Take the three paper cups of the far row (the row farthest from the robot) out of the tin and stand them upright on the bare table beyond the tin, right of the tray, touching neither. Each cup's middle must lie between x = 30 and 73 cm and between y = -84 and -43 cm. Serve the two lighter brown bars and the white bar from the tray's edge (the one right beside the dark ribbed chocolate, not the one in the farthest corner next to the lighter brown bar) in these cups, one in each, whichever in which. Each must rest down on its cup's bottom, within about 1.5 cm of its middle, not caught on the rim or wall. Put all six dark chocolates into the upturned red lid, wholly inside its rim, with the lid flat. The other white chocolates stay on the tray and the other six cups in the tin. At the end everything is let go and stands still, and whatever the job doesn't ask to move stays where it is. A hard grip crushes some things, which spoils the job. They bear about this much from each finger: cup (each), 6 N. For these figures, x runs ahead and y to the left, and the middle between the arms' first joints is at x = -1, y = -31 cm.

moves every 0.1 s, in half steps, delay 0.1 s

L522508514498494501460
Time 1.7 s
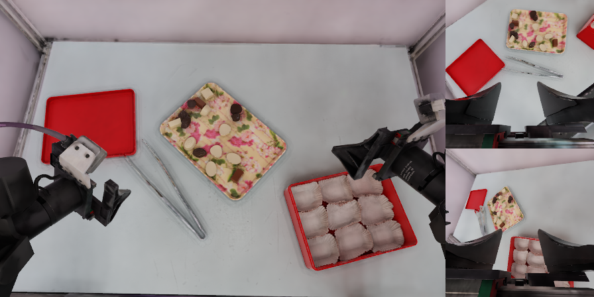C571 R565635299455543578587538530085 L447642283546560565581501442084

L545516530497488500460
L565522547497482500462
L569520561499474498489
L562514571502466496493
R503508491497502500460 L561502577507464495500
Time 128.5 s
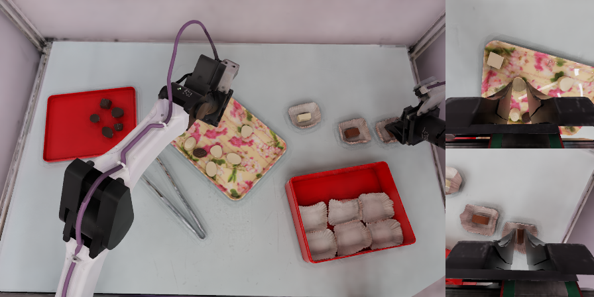C571 R615681331467562571591501542021 L495684338525585546588500453031

L501498502500502500495
L500498500500500500505
R500478497 L497490502
R502456496 L493482505
R503432493499500498540 L487482509
R505408497500498497540 L482482513
R511406505504498495539 L480482514
R509408509499498491512 L478484518
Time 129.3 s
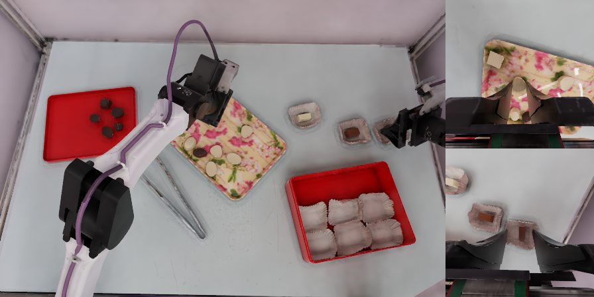C571 R614677329465564568591504542061 L495684338525585546588500453031

R504428502489498488507 L478484518
R499444498484498487500 L483486517
R499454496484498487500 L486486515
R491466494483496490500 L492488513
R487474495484496491500 L495490511
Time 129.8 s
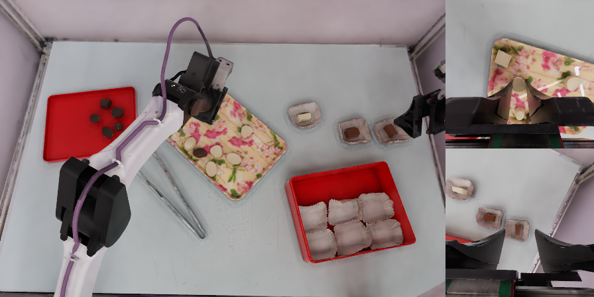C571 R617665330470569566591501540070 L492684340524586546589500454031

R488478496484496491500 L497492509
R491484497484496491500 L499494508
R492488499485494493500 L499496508
R492498499487494495500 L499494508
R492512499488494496500 L499496508
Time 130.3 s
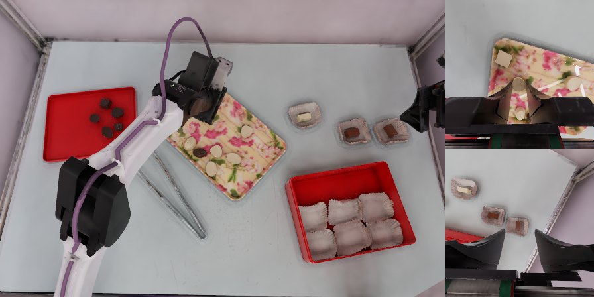C571 R617658330473574562591500540070 L491684340524586546589501454031

R491520497489496498500 L499496508
R490518502493494497500 L499496508
R490514507496494498500 L499496508
R491510509498494497500 L499496508
R493510507 L499496508
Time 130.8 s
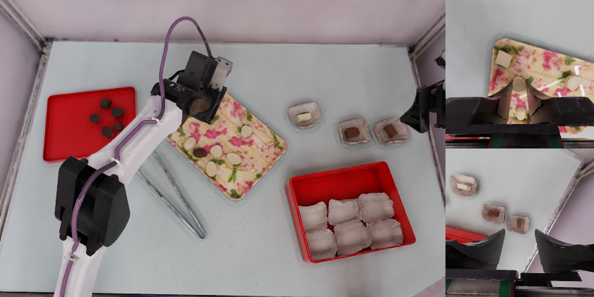C571 R617659329473576559591501541070 L491684340525586546588500453031

R496506505 L502496506
L505496504
R504496502 L505498504
R501496502 L504500502
L504502499
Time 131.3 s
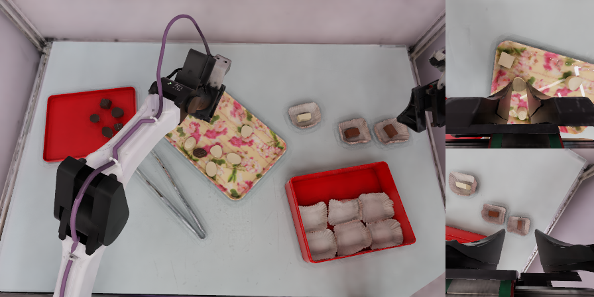C571 R616660330473577557590500543070 L491683341525585546588500453031

L502504496
L500504497
L500504497
L500504497
L500504497
L500504497
L500504497
L500504497
L500504497
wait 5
L499502498498500501514
L499504498498500501511
L499502498498500501509
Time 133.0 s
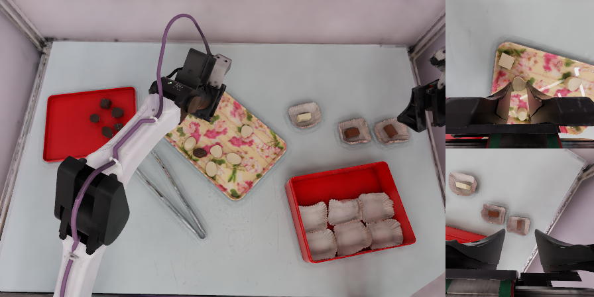C571 R616660330473577557590500543070 L491683341525585547588500453037

hold
hold
L500496500
L497468495
L494442492
L495418489500512503500
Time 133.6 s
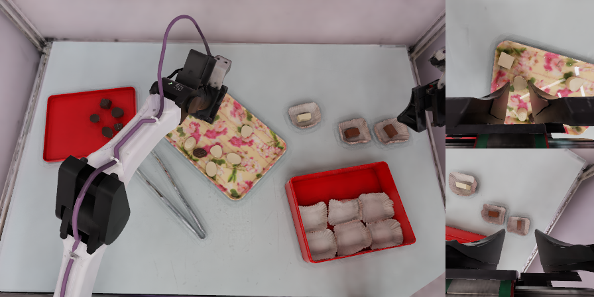C571 R616660330473577557590500543070 L491684341525586545588500453042

L496396491499524506500
L497394475499538508493
L496410452494548512493
L487460421485552517495
L484472404482556520500
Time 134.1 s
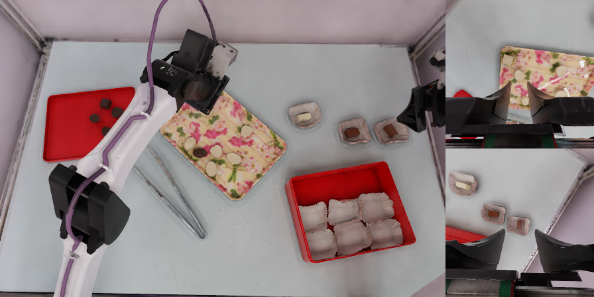C571 R616660330473577557590500543070 L490671338528588539578503438036

L485464405488558514500
L491456404491560511500
L497456405492560510500
L499460408494560509500
L500468430495544506500
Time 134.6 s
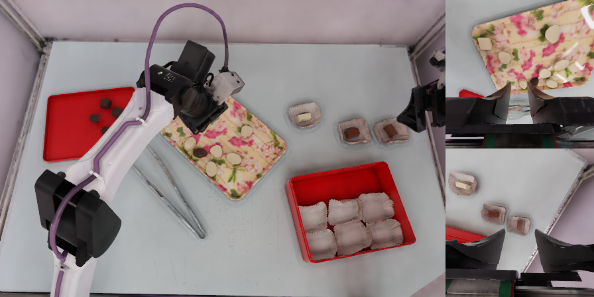C571 R616660330473577557590500543070 L488671324529593523557503418036

L496480435495540506500
L496486445495536506500
L494490443495534506500
L500484451495530503500
L501482460496526501500
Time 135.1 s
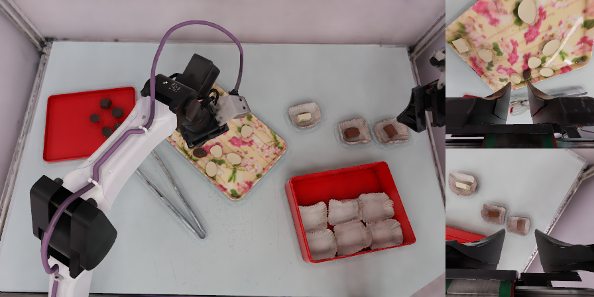C571 R616660330473577557590500543070 L488673315527595513537502407036

L502482467497522500500
L499486471497520500500
L498490470496518501500
L502490472496518501500
L502492472496518501500
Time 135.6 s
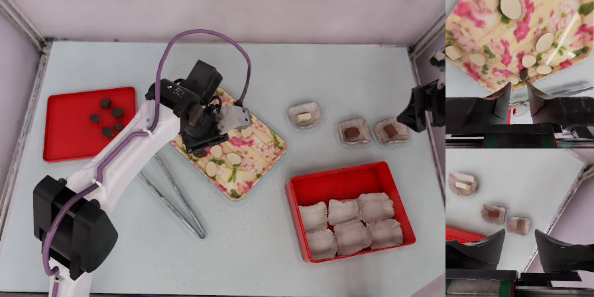C571 R616660330473577557590500543070 L488675313526596509526502404036

L501494473494516502500
L499492474494512502500
L499492474493508500500
L498492477494504499500
L498492477494504499500
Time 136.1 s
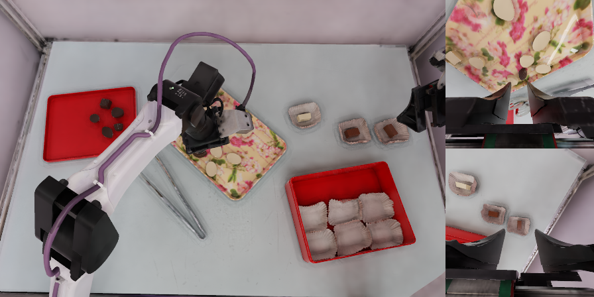C571 R616660330473577557590500543070 L488675312526596508520502402036

L498492477494504499500
L501488480
L500484486
L500482493
L499484498
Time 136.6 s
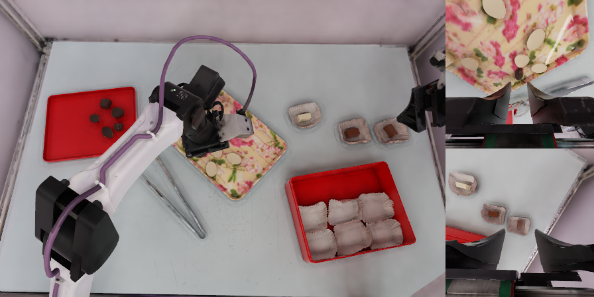C571 R616660330473577557590500543070 L488675310526596504519499402036

L500490500
hold
L498506501
L498506501
L498506501
L498504501
L498504501
L500504503
L500504503
L500504503
L500504503
L500504503
L501504502
L501504502
L501504502
L500504503
L502522503
L505536504
L505542504
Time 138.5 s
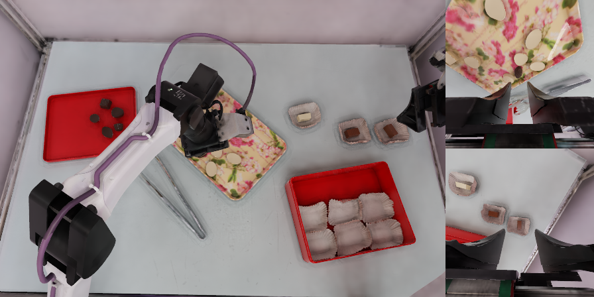C571 R616660330473577557590500543070 L488673309527596505518500402036

L505550504
L505548504
L508542504
L508534504
L508532504
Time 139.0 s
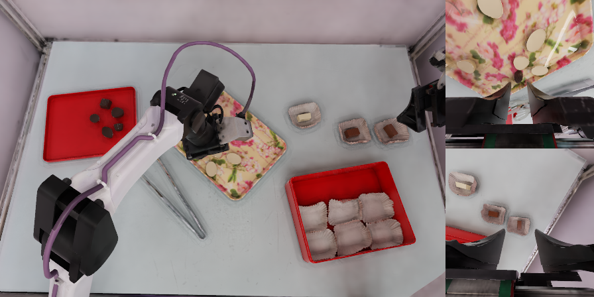C571 R616660330473577557590500543070 L488679309527596504518499402036

L508532504
L508534501
L507536500
L506530498
L506524498
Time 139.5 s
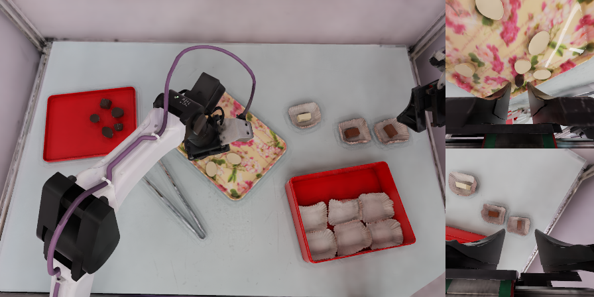C571 R616660330473577557590500543070 L489682310527596505518500402036

L504518499
L504516499
L503516498
L502512499
L500506500
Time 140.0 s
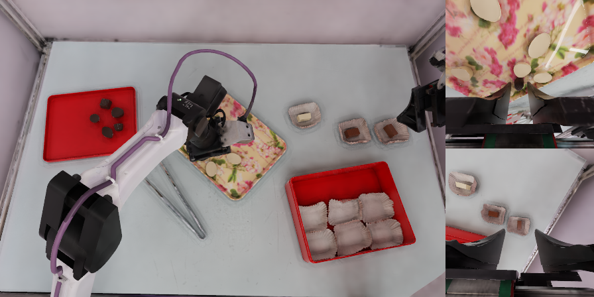C571 R616660330473577557590500543070 L490685310527596505518500402036

hold
hold
hold
hold
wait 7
L498498501500498500483
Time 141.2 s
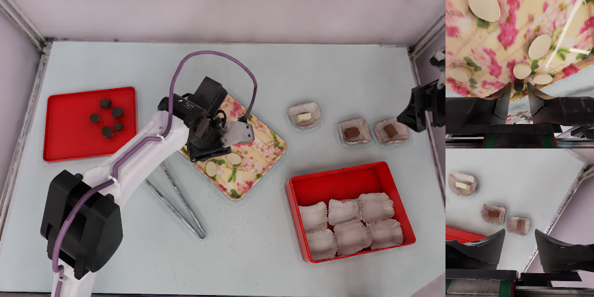C571 R616660330473577557590500543070 L490685310527596505518500402036

L500498500500500500483
L500498500500500500488
L500498500500500500495
L500498500500500500495
L500498500500500500495
L499472498500500500505
L497448500
L496414501500496500500
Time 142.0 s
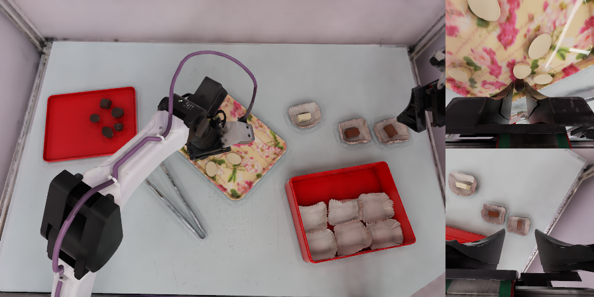C571 R616660330473577557590500543070 L489685309526596504518499402025

L496384505502492499500
L470394509503488498490
L436416503502484499490
L411440498500482500490
L395452503500480500490
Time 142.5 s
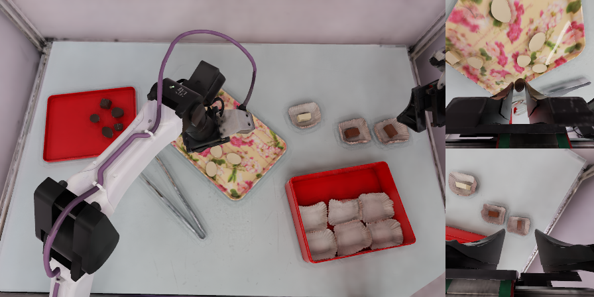C571 R616660330473577557590500543070 L487673311526596506523500403024

L395460507502480499490
L404468509502484499490
L408474508504486499490
L408476511506488498490
L409476510506488498490
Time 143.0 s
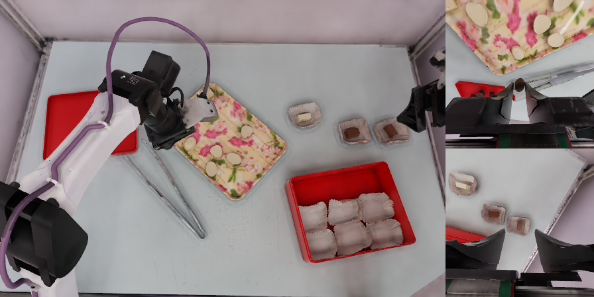C571 R616660330473577557590500543070 L467670312524597506537497407024

L409474517509488496490
L409474520512488496490
L410476518512490496490
L412476520512490496490
L412476520510490498490
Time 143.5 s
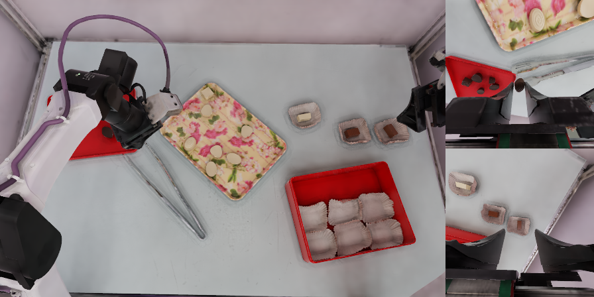C571 R616660330473577557590500543070 L449670313522597508548496412024

L413478519510490498490
L412480517509490496490
L411484516509490496490
L413486515508492497490
L421494513508492497490
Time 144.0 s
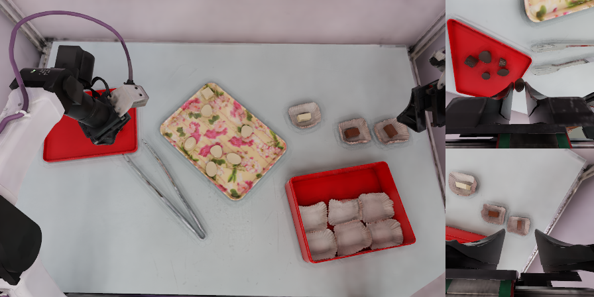C571 R616660330473577557590500543070 L430670316521597512558498419024

L434500514508494497490
L447506515508496497490
L458508517507498495490
L464512515505498497490
L478512513
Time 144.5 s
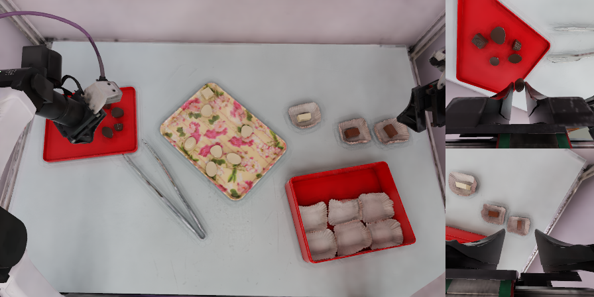C571 R616660330473577557590500543070 L418670317519597516564500423024

L486516515504502495490
L493516515505502497490
L493518515505502497490
L493522515505500497490
L490526510
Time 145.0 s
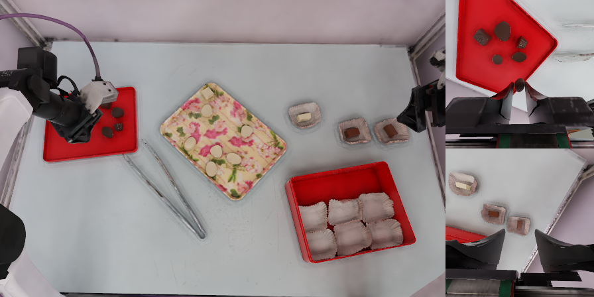C571 R616660330473577557590500543070 L415672318519597517565500424024

L490530507502498496490
L492526506
L495518506
L497512507
L496510505
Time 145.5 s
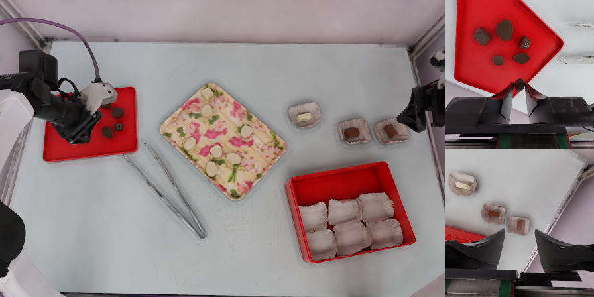C571 R616660330473577557590500543070 L414675319519597517566501425024

L498510504
L497510502
L498510501
L500508500
L503504500
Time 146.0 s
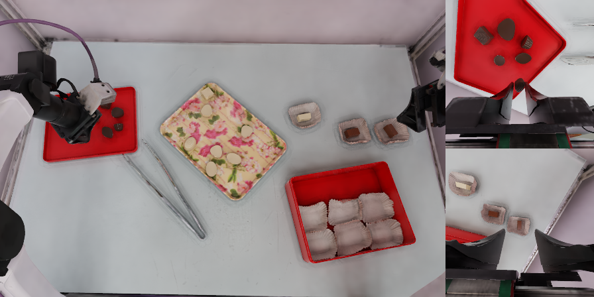C571 R616660330473577557590500543070 L413676319519597518566501425024

L504500502
hold
hold
hold
hold
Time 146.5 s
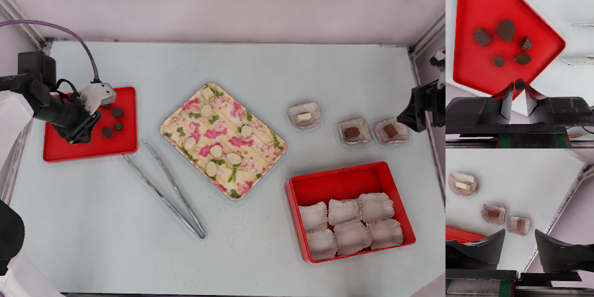C571 R616660330473577557590500543070 L414676319520596518566500425024

L505512504
L507522507
L509530509
L509526506
L508522504
L508516504
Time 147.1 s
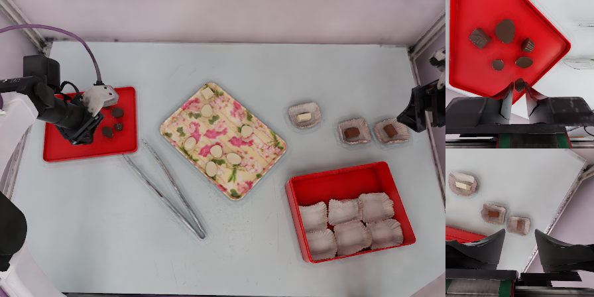C571 R616660330473577557590500543070 L414680320520596517566500425024

L508516504
L507516503
L507518500
L507518500
L507516500
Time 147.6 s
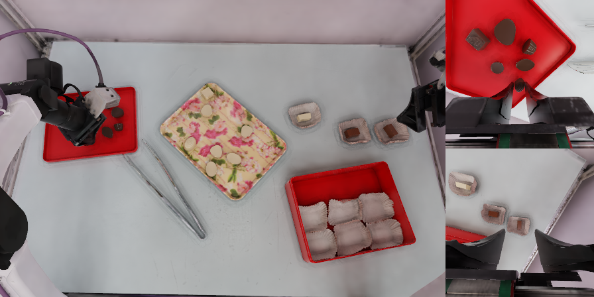C571 R616660330473577557590500543070 L414683320520596518566500425024

L507510500
L506506501
L507502500
L507502500
L507502500
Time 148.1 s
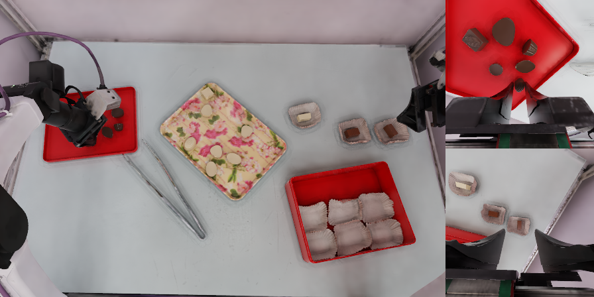C571 R616660330473577557590500543070 L414684320520596518566500425024

L507500500
L507500500
L506500498
L504500499
hold
hold
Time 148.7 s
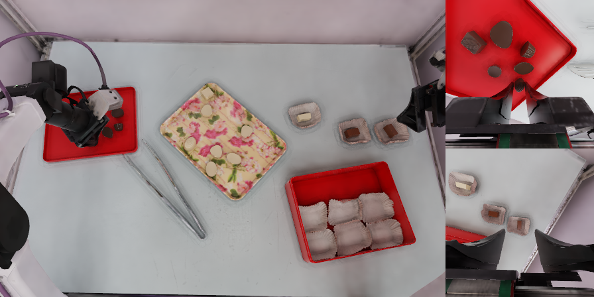C571 R616660330473577557590500543070 L415685320521596518566500425024

hold
hold
L497500500500500500514
L497500500500502500511
L497500500500502500509
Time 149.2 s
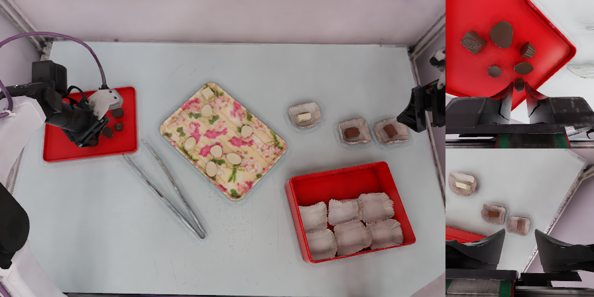C571 R616660330473577557590500543070 L415685320521596518566500425030

hold
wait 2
L496472498
L493446497
L496410498507500493535
L498376504517500483535
